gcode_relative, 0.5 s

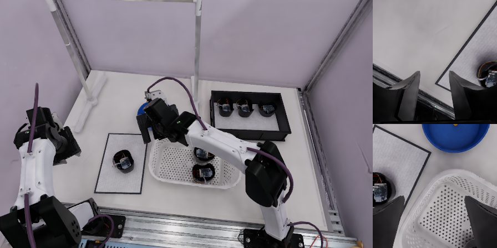R 318 126 161, 59 40 -70, 51 -86 -5, 84. L 195 422 136, 36 23 -90, 60 -80 3, 42. Camera -128 1 874, 56 3 -83, 9 -100 3

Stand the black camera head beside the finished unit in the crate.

T1 G91 G1 X-58.9 Y107.8 Z-33.4 A-0.3 B1.2 C5.1 S84.5
T2 G91 G1 X-4.5 Y13.6 Z2.4 A0.2 B0.7 C-0.4 S41.4
